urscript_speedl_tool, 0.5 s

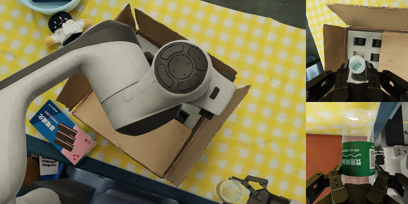R 223 973 -62, -87 33 36, -39 -3 -92, 56. L 82 723 194, 14 97 20, -50 24 -83, 30. Camera 1102, 0 98 20, 100 0 0

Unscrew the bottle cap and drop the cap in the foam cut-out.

speedl(in_tool([0.031, 0.012, 0.011, -0.02, 0.00, -0.01]), a=5) # right
rq_move(208) # right
speedl(in_tool([-0.035, 0.016, 0.098, -0.01, 0.00, 0.03]), a=5) # left
rq_move(255) # left
